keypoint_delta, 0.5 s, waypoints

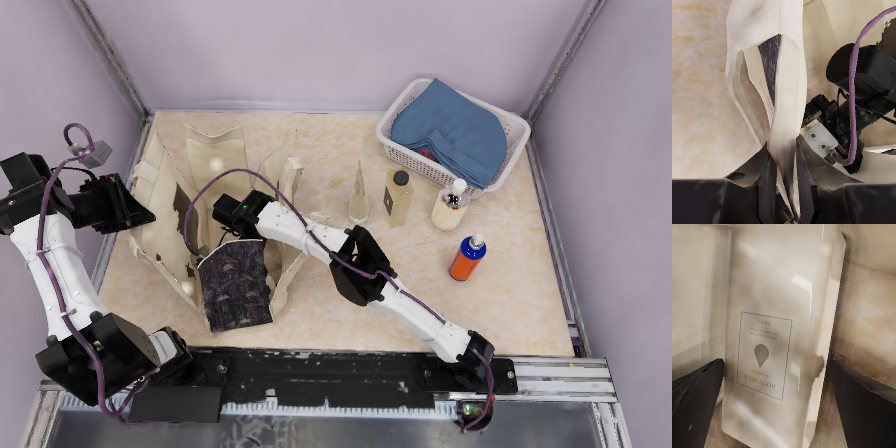R -215 925 324, -40 69 -61, -41 46 79, 87. L -381 709 414, 38 68 63, 90 -42 -9, 13. Camera 965, -1 88 48, 100 1 0

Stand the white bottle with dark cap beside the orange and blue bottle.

R502503498485520534522479460 L500500500489505501511495499
